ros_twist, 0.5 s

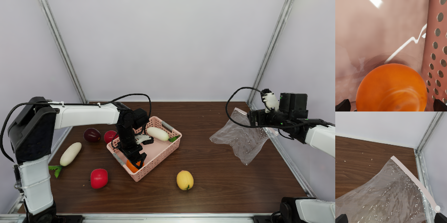R 362 -401 207, 87 -2 -49, 6 -99 15, 95. L 227 147 58, -16 -10 -98, -74 -64 19, 94. Camera -173 1 651, 78 0 -63, 0 -100 0

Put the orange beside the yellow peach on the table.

right_twist: {linear: {x: 0.000, y: 0.000, z: 0.000}, angular: {x: 0.00, y: 0.00, z: 0.00}}
right_gripper: {position: 0.095}
left_twist: {linear: {x: -0.005, y: -0.002, z: -0.027}, angular: {x: 0.00, y: 0.00, z: 0.00}}
left_gripper: {position: 0.095}
